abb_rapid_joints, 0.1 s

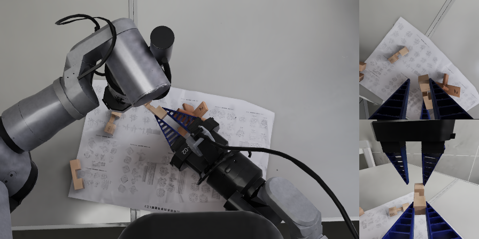R joints 0 -26 38 -100 43 -9 -34, 360 21 123, 68 72 -11, 72 -69 -1, 19. L joints -64 28 -47 -88 53 103 -5, 396 69 138, 10 7 -99, 55 -83 0, 36. Camera 143 -8 1129, 20 -1 -98, -3 -100 0
T_ROB_R: MoveAbsJ [-0.1,-26.0,38.0,-100.4,43.2,-8.6,-34.0], vmax, fine, tool0;
T_ROB_R: g_MoveTo 19.1;
T_ROB_L: MoveAbsJ [-63.8,27.9,-46.8,-88.3,53.3,102.8,-4.9], vmax, fine, tool0;
T_ROB_L: g_MoveTo 35.7;

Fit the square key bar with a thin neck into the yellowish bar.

T_ROB_R: MoveAbsJ [1.6,-28.5,35.3,-101.5,42.2,-10.7,-33.6], vmax, fine, tool0;
T_ROB_R: g_MoveTo 0.0;
T_ROB_L: MoveAbsJ [-65.0,30.7,-51.4,-85.0,57.0,97.9,6.8], vmax, fine, tool0;
T_ROB_L: g_MoveTo 36.2;
